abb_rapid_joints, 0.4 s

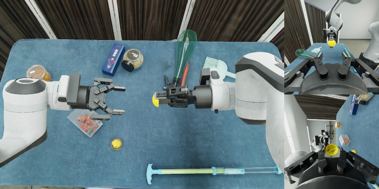R joints 27 13 -33 -133 80 88 -100, 466 -47 248, -7 98 -20, 0 -20 -98, 45. L joints -13 4 22 -143 -81 97 101, 449 80 244, 9 -97 -21, -100 -10 1, 70. Camera 242 -3 844, 36 3 -93, 10 -100 1
T_ROB_R: MoveAbsJ [27.1,12.9,-33.1,-133.1,80.3,88.4,-99.6], vmax, fine, tool0;
T_ROB_R: g_MoveTo 44.9;
T_ROB_L: MoveAbsJ [-13.2,4.1,22.0,-142.8,-81.4,96.7,101.0], vmax, fine, tool0;
T_ROB_L: g_MoveTo 70.1;

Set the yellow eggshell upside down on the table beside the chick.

T_ROB_R: MoveAbsJ [24.8,20.1,-30.4,-130.1,86.1,78.0,-103.6], vmax, fine, tool0;
T_ROB_R: g_MoveTo 4.6;
T_ROB_L: MoveAbsJ [-12.5,11.5,21.5,-140.3,-88.7,86.3,106.2], vmax, fine, tool0;
T_ROB_L: g_MoveTo 70.0;
